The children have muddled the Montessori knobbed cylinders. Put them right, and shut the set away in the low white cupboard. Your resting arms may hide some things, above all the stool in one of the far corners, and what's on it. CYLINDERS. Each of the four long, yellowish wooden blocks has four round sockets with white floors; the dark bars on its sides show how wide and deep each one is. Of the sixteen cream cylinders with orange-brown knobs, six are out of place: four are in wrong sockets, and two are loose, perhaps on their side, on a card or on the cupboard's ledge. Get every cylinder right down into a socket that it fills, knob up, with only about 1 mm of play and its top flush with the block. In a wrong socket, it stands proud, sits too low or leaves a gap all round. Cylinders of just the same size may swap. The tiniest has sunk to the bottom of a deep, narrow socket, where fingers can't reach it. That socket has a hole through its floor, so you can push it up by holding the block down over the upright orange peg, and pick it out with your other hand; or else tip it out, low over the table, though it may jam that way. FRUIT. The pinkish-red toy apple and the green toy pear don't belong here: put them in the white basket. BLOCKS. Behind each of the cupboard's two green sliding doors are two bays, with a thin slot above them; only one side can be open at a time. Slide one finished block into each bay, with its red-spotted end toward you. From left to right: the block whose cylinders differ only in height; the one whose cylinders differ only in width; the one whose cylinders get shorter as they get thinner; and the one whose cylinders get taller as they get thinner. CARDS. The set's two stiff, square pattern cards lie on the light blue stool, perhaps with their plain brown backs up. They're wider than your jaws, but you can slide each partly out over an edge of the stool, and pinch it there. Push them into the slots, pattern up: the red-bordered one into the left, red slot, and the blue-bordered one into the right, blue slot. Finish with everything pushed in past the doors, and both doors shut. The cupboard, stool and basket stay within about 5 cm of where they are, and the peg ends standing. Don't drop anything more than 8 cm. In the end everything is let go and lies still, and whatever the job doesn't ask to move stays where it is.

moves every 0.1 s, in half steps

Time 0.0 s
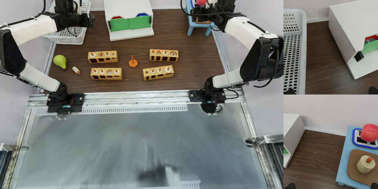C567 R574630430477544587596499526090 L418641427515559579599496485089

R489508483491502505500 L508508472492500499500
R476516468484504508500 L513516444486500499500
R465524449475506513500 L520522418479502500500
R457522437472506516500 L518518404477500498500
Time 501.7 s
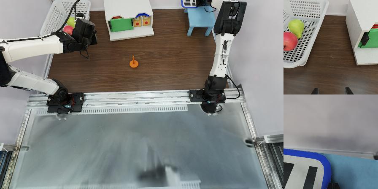C567 R596663499490557582599501511000 L422646404484550585598501517030

R516434500
R514396501
R516376510508500485500
R518358524521500472500
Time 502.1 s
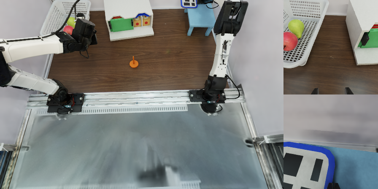C567 R594657495487565575599504514000 L422646404484550585598501517030

R518366534528500456500
R520386536528500443500
R526398538528502434500
R535406539527504430500
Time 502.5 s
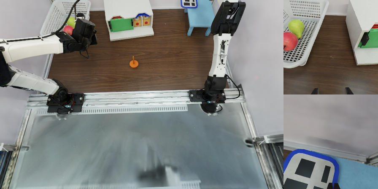C567 R590647495493565576597488519000 L422646404484550585598501517030

R540410532526506428500
R544406528528508427500
R543404498534508435500
R538396474542508444500
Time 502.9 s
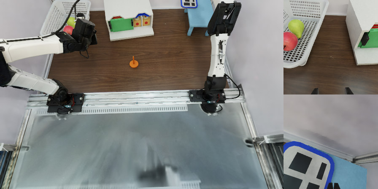C567 R588650492509569572588461527000 L422646404484550585598501517030

R535382452551508452500
R536326493567508465514
R536298537576510475512
R539314559571512485510
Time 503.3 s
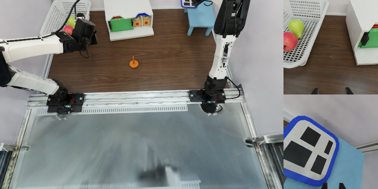C567 R588649483515565574582450528012 L422646404484550585598501517030

R541358549555512488500
R518384519553508482500
R495392494556506474500
R474396478559502471500
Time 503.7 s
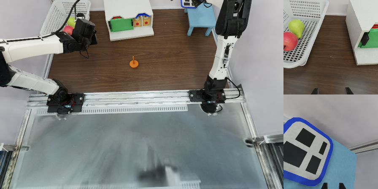C567 R587648480519558579577442525012 L422646404484550585598501517030

R445388497565498472521
R436382523568496475520
R437390534567498478514
R463398534558502482500
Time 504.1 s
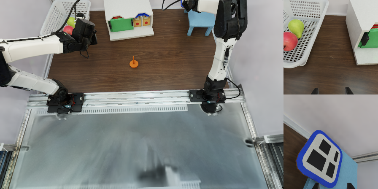C567 R573646478517545587567430523031 L422646404484550585598501517030

R462410532555506485521
R458422530552506485521
R443440529552506485515
R452458524544504487500
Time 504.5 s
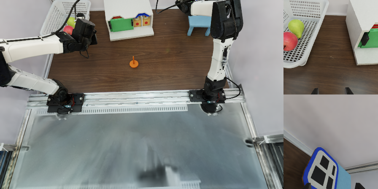C567 R563642479517532593560422516052 L422646404484550585598501517030

R451468523541506489516
R454464523542508491516
R444456523548510491511
R457454523543510495500
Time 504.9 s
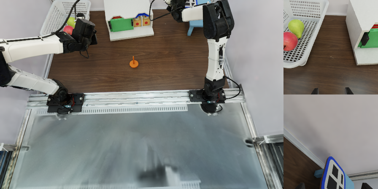C567 R552648480516526595552416514067 L422646404484550585598501517030

R456458522546514493500
R461456525551520489500
R471446527553522492500
R495452522542530485500
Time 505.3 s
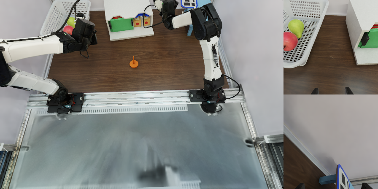C567 R542655481519518597543410508067 L422646404484550585598501517030

R521450516533536480500
R552444519528546474500
R569452517524550472500
R582472514515552472500
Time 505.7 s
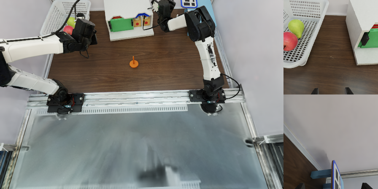C567 R544656482534511594526404502067 L422646404484550585598501517030

R590486511511554473500
R594488510508554472500
R600488510507556474500
R604486512506556476500
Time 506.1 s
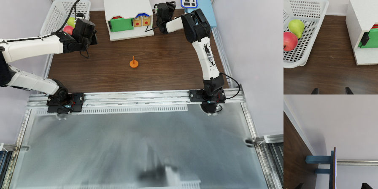C567 R552662482551509585507400506067 L422646404484550585598501517030

R601484512506556479500
R577476508511544488500
R567476512515532496500
R561476514516522500500
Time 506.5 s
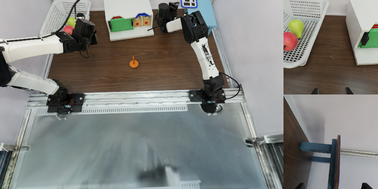C567 R559664483564506577498401510067 L422646404484550585598501517030

R559476521519518505500
R554474518521516506500
R548472520522514508500
R541472518522512508500
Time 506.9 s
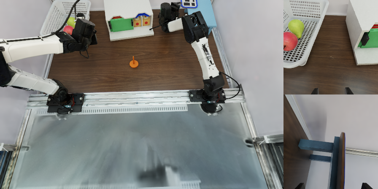C567 R564665485566506575496401511067 L422646404484550585598501517030

R538470520523510509500
R541472523521510509500
R543474524521510509500
R542474525521508509500
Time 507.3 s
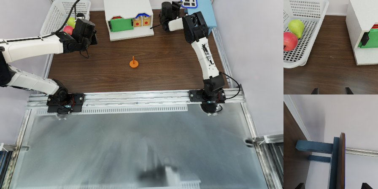C567 R565665487567506574496401511067 L422646404484550585598501517030

R535476520521508509500
R530476517521508509500
R526474512522508508500
R525472511522506508500
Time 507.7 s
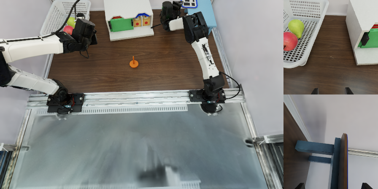C567 R567665488568506573496401512067 L422646404484550585598501517030

R525472511523506509500
R525470511523506509500
R523470509523506509500
R518472506519506507500
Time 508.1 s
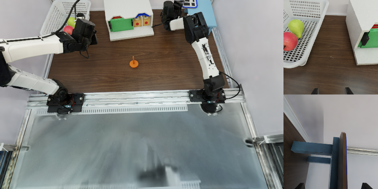C567 R569664489569504572498400508067 L422646404484550585598501517030

R507476502515504506500
R500482500511502504500
R496490498507502502500
R497498497
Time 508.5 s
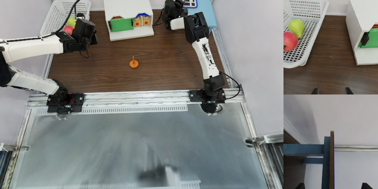C567 R570662490569501572500400502067 L422646404484550585598501517030

R497502497
R497504497
R496502498
R499502498
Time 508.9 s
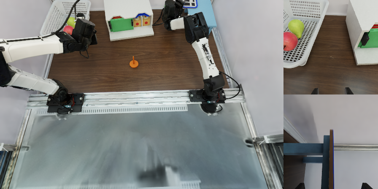C567 R571662489570501571500400501067 L422646404484550585598501517030

hold
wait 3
R500502500498498501460
R500504500497498500460
R500504500497498500460
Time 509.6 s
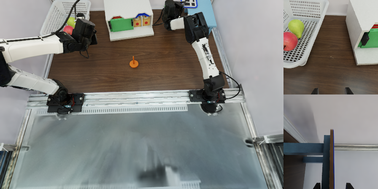C567 R571662489570501571500400502027 L422646404484550585598501517030

R497502500500498500471
R497502500500498500476
R498502501500498500492
hold
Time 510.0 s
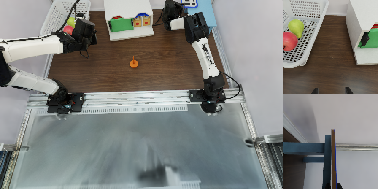C567 R571662489570501571500400502005 L422646404484550585598501517030

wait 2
R499472498
R500446500
R500424500
R500402500
R500406500
